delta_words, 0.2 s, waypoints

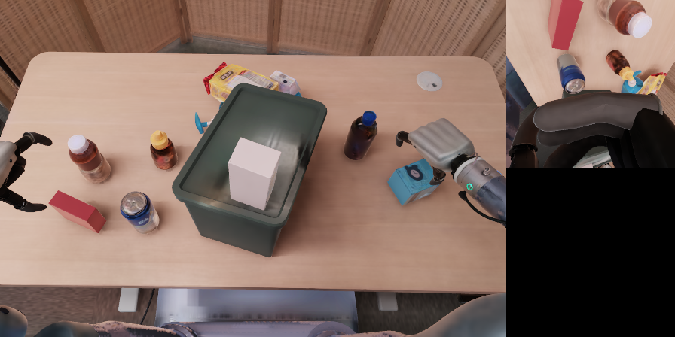R 342 692 398, -12 99 1, -56 -7 83, 91, tips -34 73 129, -47 154 131, -46 75 91, -54 66 71, -70 67 55. L -372 594 316, 47 83 30, 1 -35 94, 100, tips -2 66 138, 8 157 138, 18 75 88, 38 80 89, 57 85 83. Camera 860, 0 87 48, 100 0 0

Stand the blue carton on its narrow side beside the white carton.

R right 25 down 37 away 12 tipaway 5 cw 6 tipright 8 open 6t500501500i500499500
